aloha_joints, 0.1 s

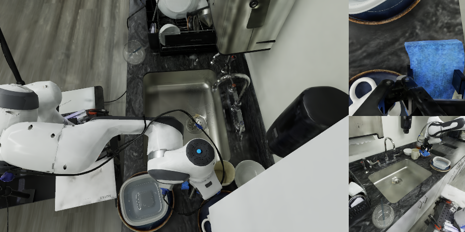R joints 99 -41 -120 -95 -40 115 13, 558 -381 117, 2 -3 -100, 43 90 -2, 54. Camera 464 -521 974, 8 44 -89, 98 -20 -1
[1.723, -0.720, -2.102, -1.649, -0.698, 2.007, 0.220, 0.61]

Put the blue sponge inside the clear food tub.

[1.692, -0.696, -2.077, -1.666, -0.662, 1.969, 0.204, 0.16]
